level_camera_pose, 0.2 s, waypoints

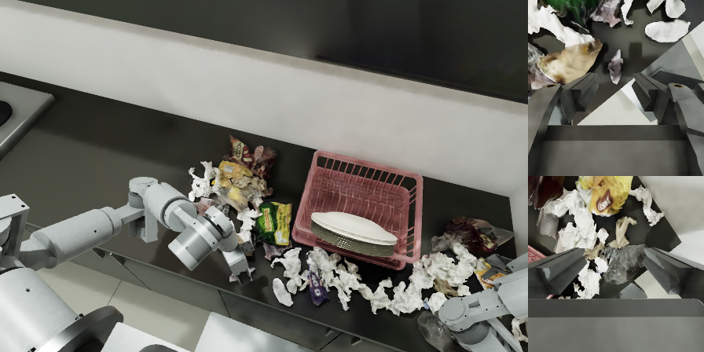R 581 818 204, 2 100 -1, 44 -2 -90, 74. L -73 871 286, 2 100 9, 49 6 -87, 51. Camera 981, 0 83 56, 100 0 0
R645705301502600499544498410074 L482718322502600509549506413051

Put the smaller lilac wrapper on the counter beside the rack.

L482718322502600508549506413051
